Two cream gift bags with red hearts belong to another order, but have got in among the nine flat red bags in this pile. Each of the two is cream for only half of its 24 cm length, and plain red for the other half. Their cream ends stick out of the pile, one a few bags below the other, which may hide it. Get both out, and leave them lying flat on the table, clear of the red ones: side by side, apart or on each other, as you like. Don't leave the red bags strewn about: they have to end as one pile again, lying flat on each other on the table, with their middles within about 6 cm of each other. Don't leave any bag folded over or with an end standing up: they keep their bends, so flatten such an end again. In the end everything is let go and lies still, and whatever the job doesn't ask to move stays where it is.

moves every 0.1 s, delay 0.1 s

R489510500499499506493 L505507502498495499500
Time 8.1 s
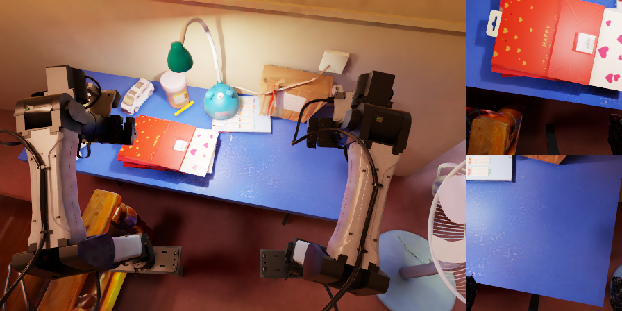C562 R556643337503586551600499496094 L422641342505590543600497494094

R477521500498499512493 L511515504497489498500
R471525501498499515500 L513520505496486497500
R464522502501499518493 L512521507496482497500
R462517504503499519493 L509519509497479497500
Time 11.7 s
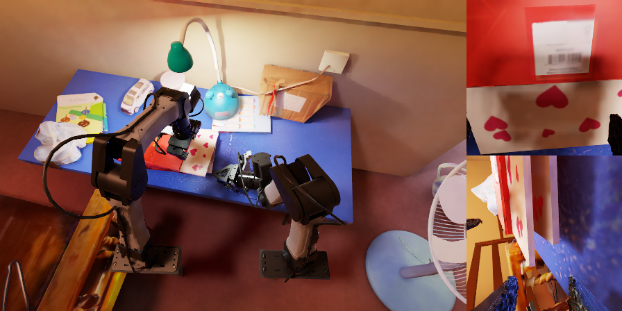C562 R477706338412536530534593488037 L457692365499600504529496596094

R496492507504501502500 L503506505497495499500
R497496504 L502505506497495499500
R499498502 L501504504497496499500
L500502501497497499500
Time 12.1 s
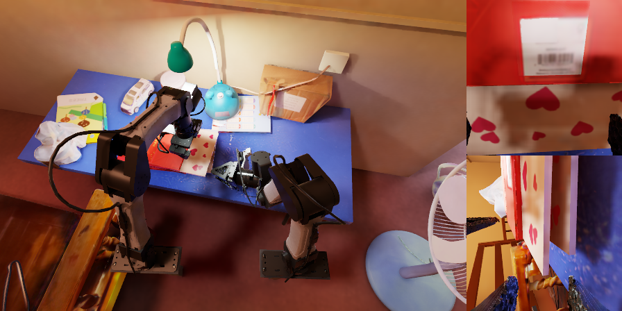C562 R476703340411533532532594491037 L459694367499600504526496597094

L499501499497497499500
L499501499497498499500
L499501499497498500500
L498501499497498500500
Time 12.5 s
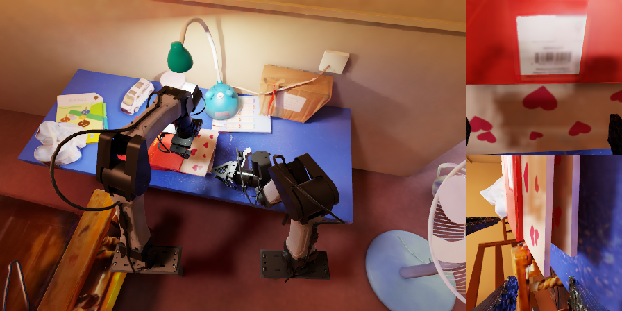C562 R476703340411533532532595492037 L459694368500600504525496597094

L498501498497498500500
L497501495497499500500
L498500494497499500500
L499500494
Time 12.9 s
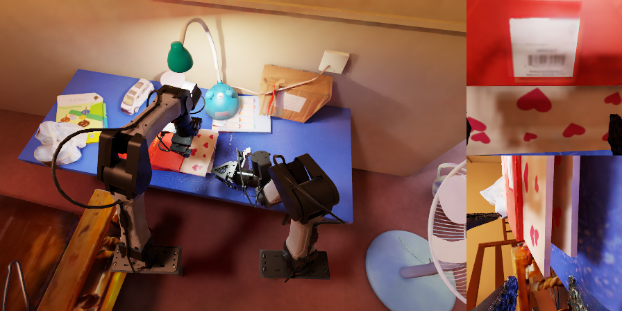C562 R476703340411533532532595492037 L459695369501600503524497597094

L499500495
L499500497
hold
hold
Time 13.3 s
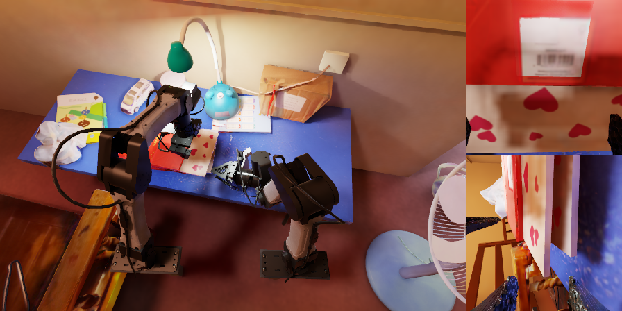C562 R476703340411533532532594492037 L458695367501600501523499597094

hold
hold
R492502501 L500501500
R483502503 L500501499
R485501503
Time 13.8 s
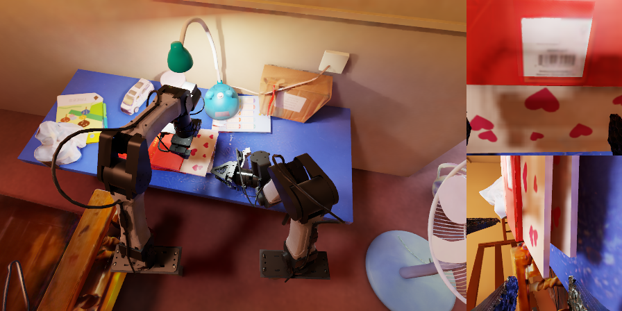C562 R475704340411533532532594491037 L458695367500600501523499597094

R485499504 L500502498
R487498506 L500502497500499500500
R485499506 L500503497
R490498505 L500503497
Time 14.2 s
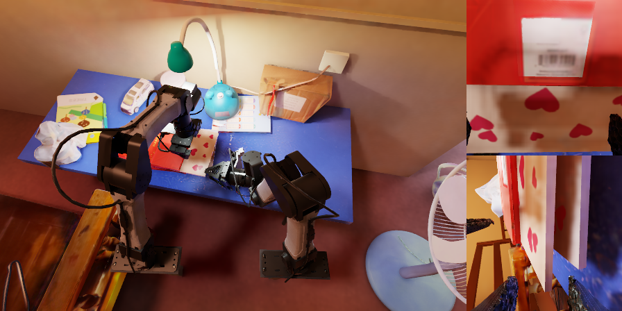C562 R470705341411534530533594491037 L458695367500600501523499597094

R492497505 L500503496
R493498505 L500503496
R491498504 L499503496
R491498504 L500501498
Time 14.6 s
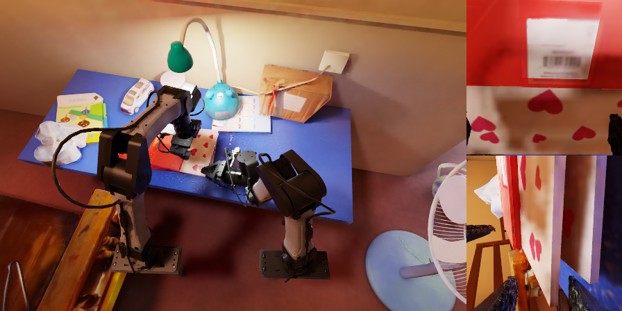C562 R467705341411534531533594490037 L458695366500600500522500597094

R491498504 L501499500502499500500
R492497504 L502497502503499500500
R495497504 L502496503503499500500
R498497503 L502495503503500499500
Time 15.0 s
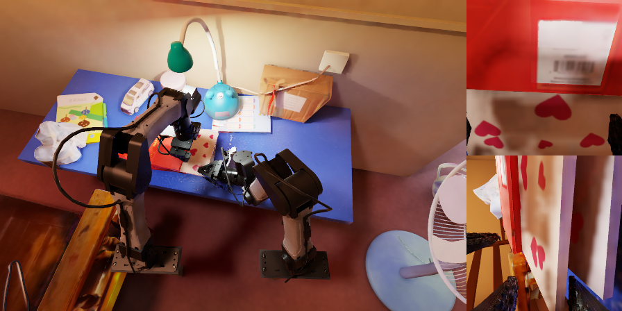C562 R464706342411534531533594490037 L458697365500600498521502598094

R499498503 L502495503
R499498502 L502495503
R499498502 L501495502
R500498502 L501495501
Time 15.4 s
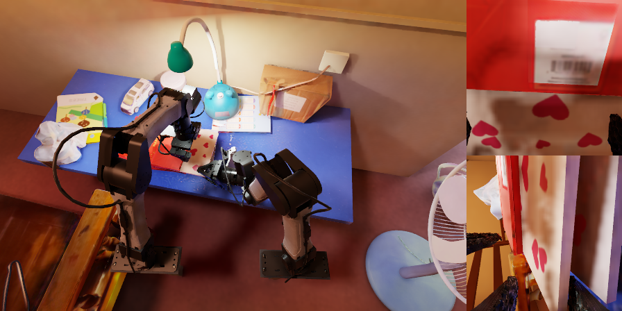C562 R464706342411534531533594490037 L458697366500600499521501598094

R500498502 L501496501
L500497501
hold
hold
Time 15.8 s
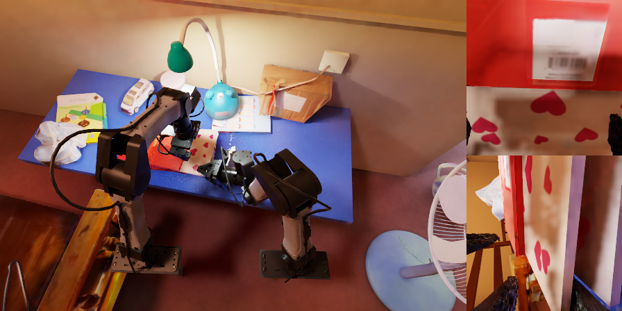C562 R464705343411533532532594491037 L458696366500600501521499598094

hold
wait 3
R500493499500500501500
R500486499500500503500
R501479499501500504495
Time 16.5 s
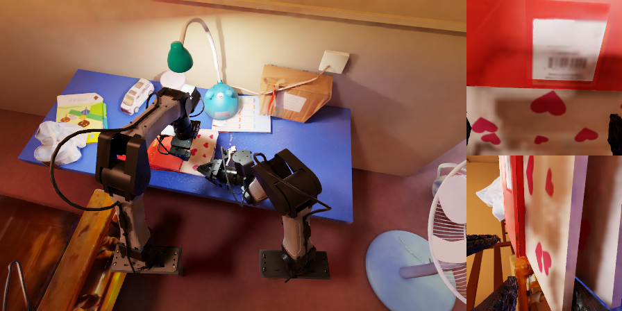C562 R464705343411533532532594491037 L458696366500600501521499598094

R501472499502500506495
R501470499502499506489
R501472498502499505491
R501480497502499504488
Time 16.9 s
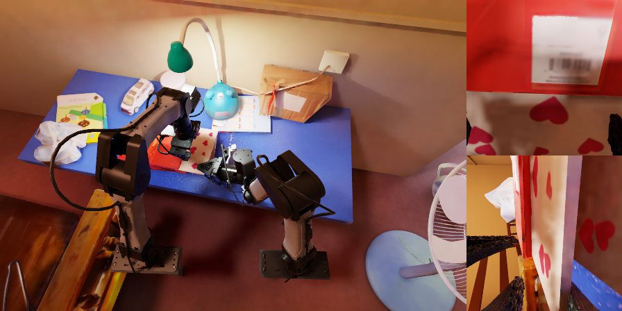C562 R463701344411530534529595491027 L458696366500600501521499598094

R501485496501499503492
R502489496
R502489496
R502489496
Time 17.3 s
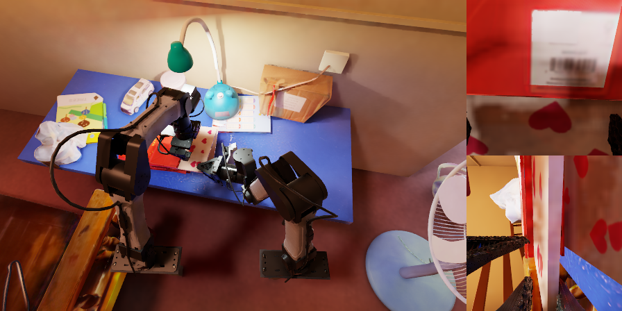C562 R463699344410529534527596491017 L458696366500600501521499598094

R502489496
R502491495501498501494
R502496495500498501494
R501500495
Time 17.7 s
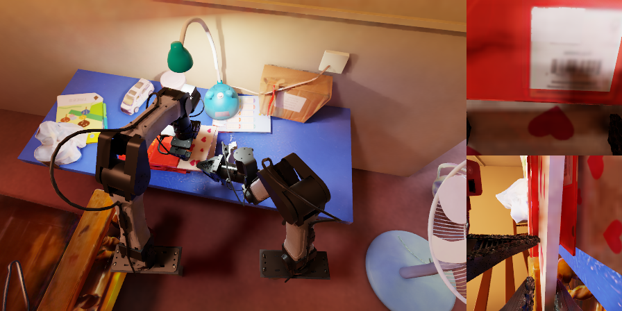C562 R463696344410527535526596493013 L458696366501600501521499598094

R500500496
R500500498
hold
R500501499500500500488
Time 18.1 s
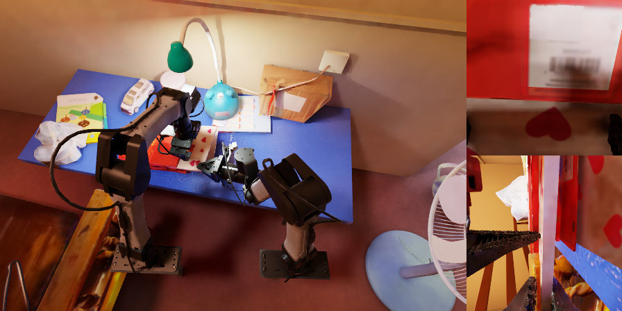C562 R463696343409527533526596493012 L458696366501600501521499598094

R500501499500500500488
R500500500500500500495
R500500500500500500495
R500500500500500500495
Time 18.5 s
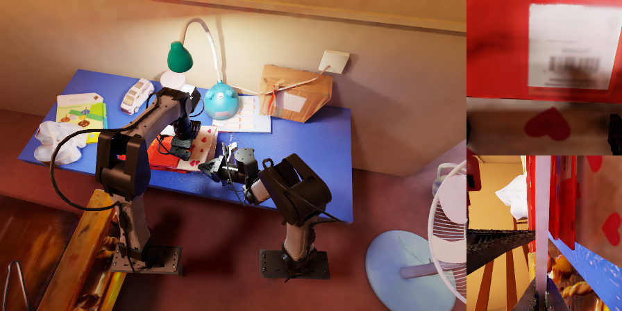C562 R463696343409527533526596493005 L458696366501600501521499598094

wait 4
R504499499
R507498497
R512496494
R514495493
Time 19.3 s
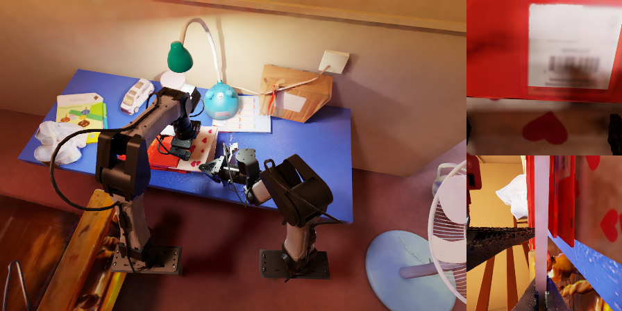C562 R465696342409527533525596492005 L458695366501600501521499598094

R517494494
R518494495
R522493495
R524492495503498499495
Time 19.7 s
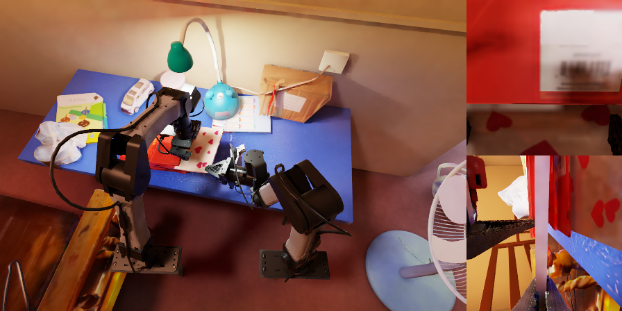C562 R471694340410527534525596490005 L458695366501600501521499598094

R527492495503498498495
R528492495502497497495
R530493494502496496495
R532494492501495495495
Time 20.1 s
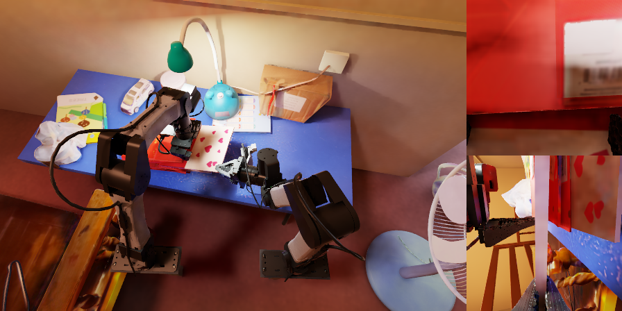C562 R480690339410527535525596491005 L459695366502600501521499598094

R532496490499494494495
R531498489497494493495
R528499490496493493495
R526498490496493493495
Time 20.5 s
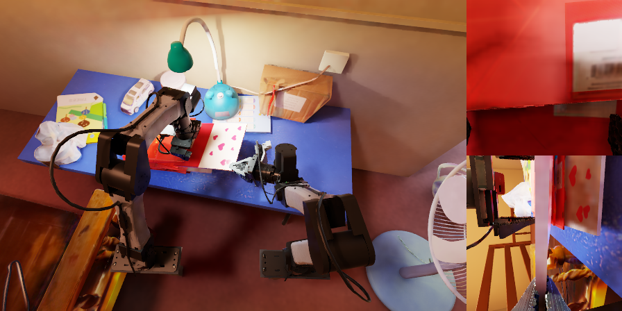C562 R491687339411530535529595493005 L459695366502600501521499598094

R526499489495493493495
R526498487495493494495
R527498486496492496495
R528498485496492498495
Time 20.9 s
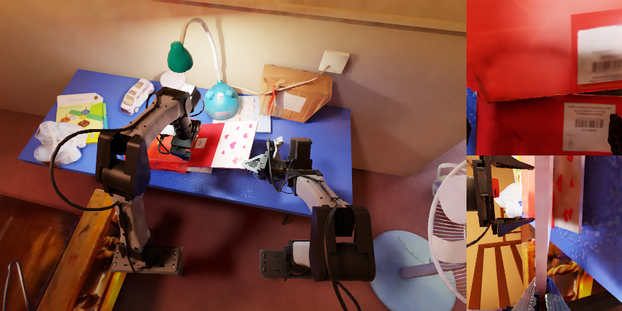C562 R502685339413536534536593493005 L458695366501600501521499598094

R528500484495492499495
R527503483494492500495
R528502482493492501495
R528499482493492501495
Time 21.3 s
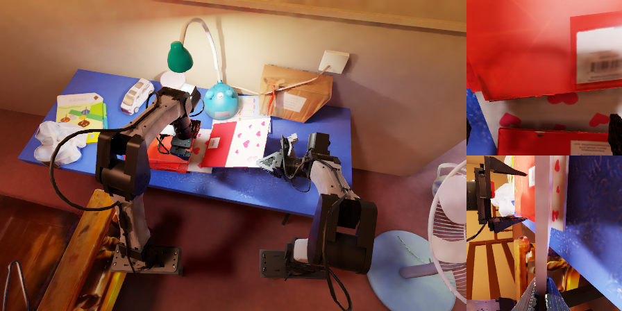C562 R513684340415541533541591495005 L458695366501600501521499598094

R530503483494492502495
R528509483494492502495
R522513482493492503495
R518511483493493502495
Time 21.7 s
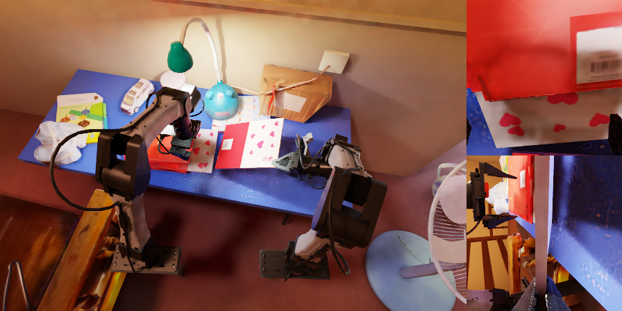C562 R526686339415542531543590497005 L458695366501600501521499598094

R515506485493493502495
R514503487493494502495
R511503488492495503495
R507502487491495503495
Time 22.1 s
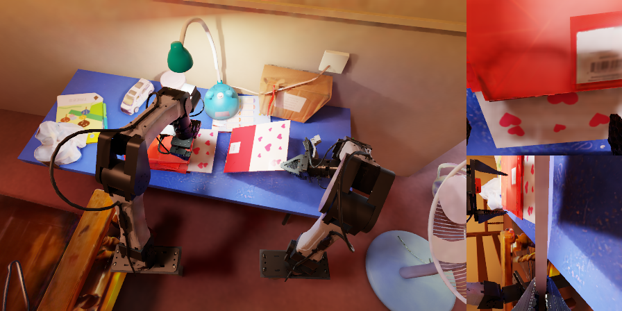C562 R533689339415543530545589500005 L458695366501600501521499598094

R505502487490495504495
R504501488490496504495
R504501489489497505495
R504501489489497505495
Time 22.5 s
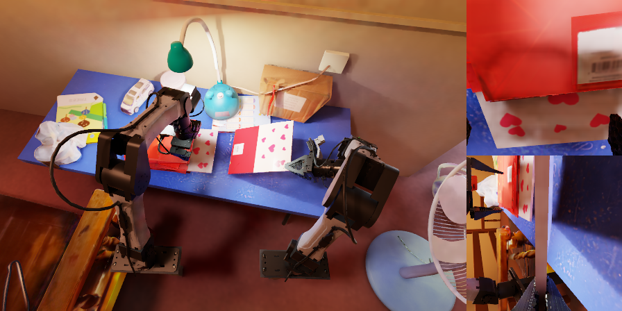C562 R536690338415544529546589501005 L458695366501600501521499598094

R503501489489497504495
R501501489490497504495
R498500488490497505495
R497500488490497505495
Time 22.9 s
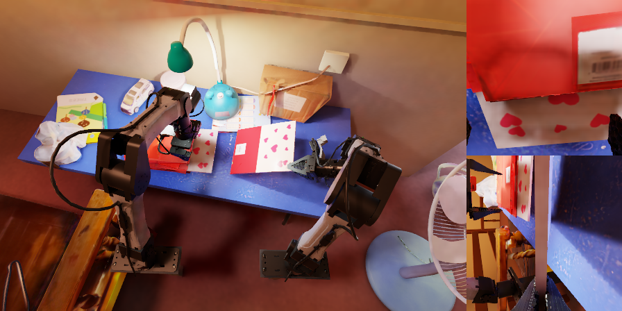C562 R538690338415544529547589501005 L458695366501600501521499598094

R497501489489497505495
R496501489489497505495
R496501489489497505495
R496500488490497505495
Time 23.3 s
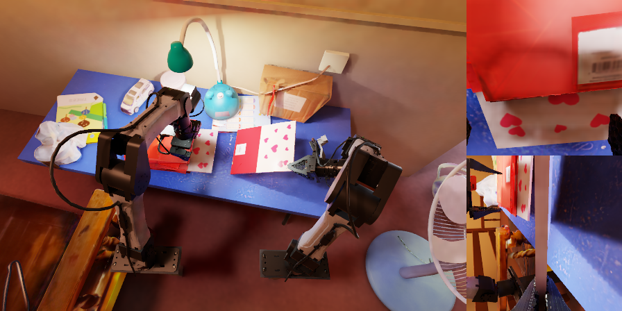C562 R538691339415544528546589501005 L458695366501600501521499598094

R495498488491498504495
R496496490492498503495
R496495493494499503495
R497495497496500503495
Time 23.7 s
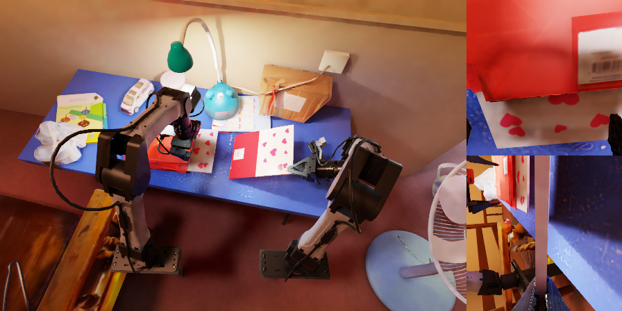C562 R538691336413544523545589496005 L458695366501600501521499598094

R497496499498501502495
R498497501
R499498501
R499498502
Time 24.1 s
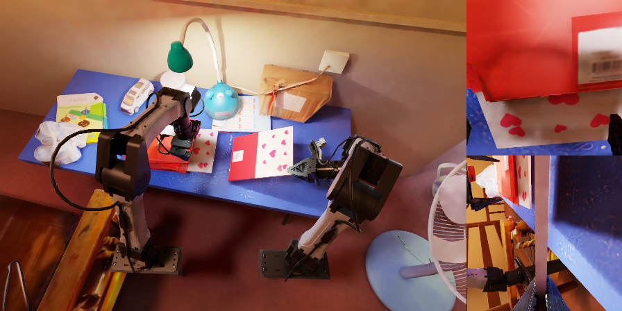C562 R538690335413544521544590494005 L458695366501600501521499598094

R500498502
R499498502
R500499502
R500499502
R500499502
R500499502
R500499502
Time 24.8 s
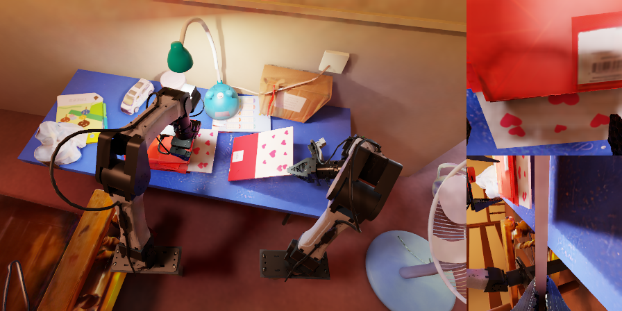C562 R538690335413544521543590493005 L458695366501600501521499598094

hold
hold
hold
hold
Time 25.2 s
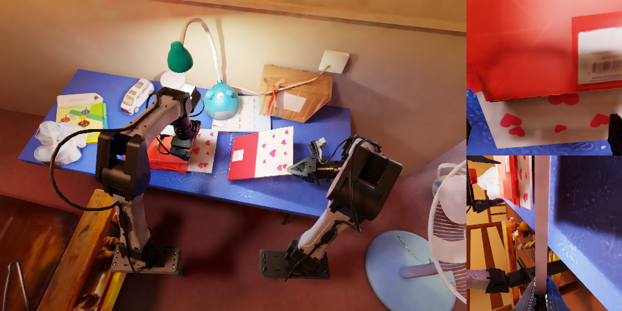C562 R537690335412543522543590493005 L458695366501600501521499598094

hold
hold
R500500500501500500514
R500500500501500500513
R500500500501500500511
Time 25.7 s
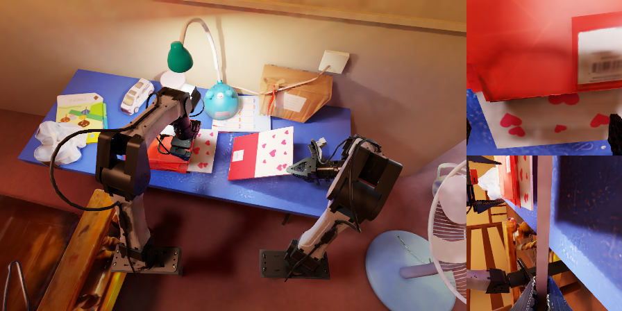C562 R537690336412543522542590493012 L458695366501600501521499598094

hold
hold
hold
R502514499501499498500
R504527499500499497500
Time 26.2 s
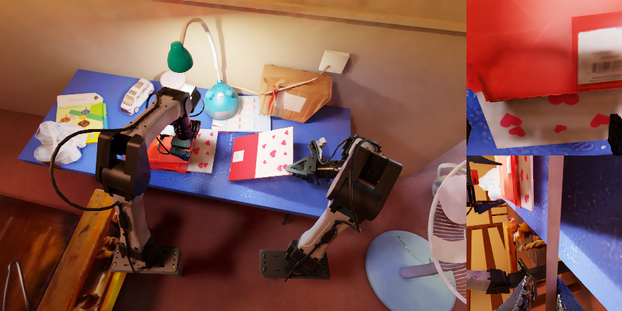C562 R537690336412543522542590493017 L458695366501600501521499598094

R505538498500499496500
R507546497498499496500
R509552497497499496506
R510553496497499495506
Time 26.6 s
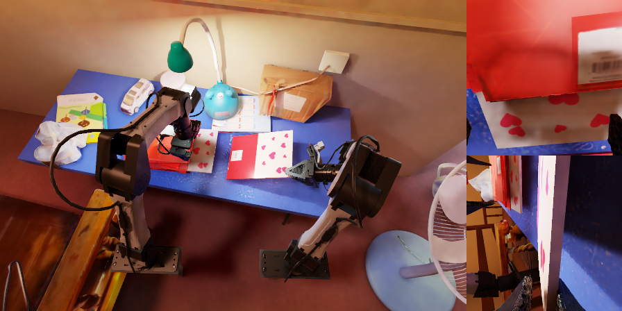C562 R538698336413544524544590495018 L458695366501600501521499598094

R516547495497499494500
R522540493497498495500
R528529492497498496500
R531520492497497496500
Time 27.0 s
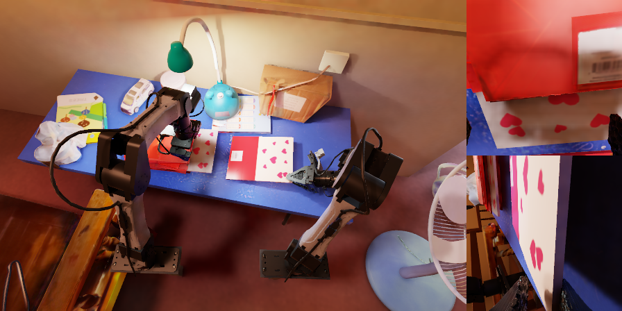C562 R542709336415546525546589493023 L458695366501600501521499598094

R524500492498496496500
R514484490496495498500
R489482493494494501500
R472483500494494501500
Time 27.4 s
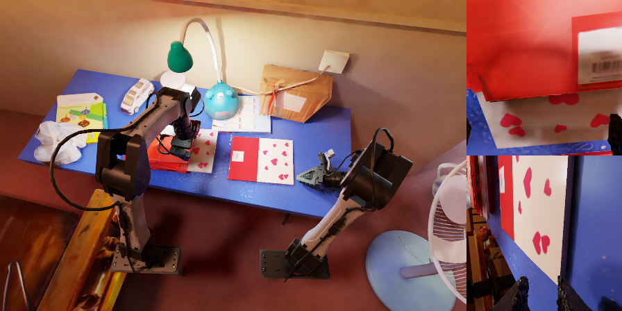C562 R550709337417548527549587495023 L458695366501600501521499598094

R464486505495495500500
R457491509494498501500 L501502502
R459497515495501501500 L502503504500498500500
R461501519496503501500 L503504506
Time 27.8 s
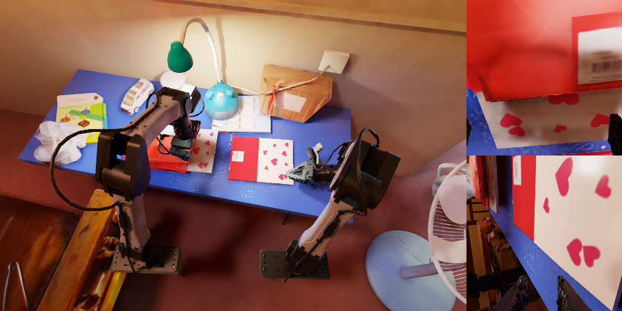C562 R539705338415549520550587497023 L458695366501600501521499598094

R473501518498503501500 L503504506
R474501519499504500506 L503504508500497500500
R471501521499504500506 L504502510501496500500
R464501523 L505502513502495500500
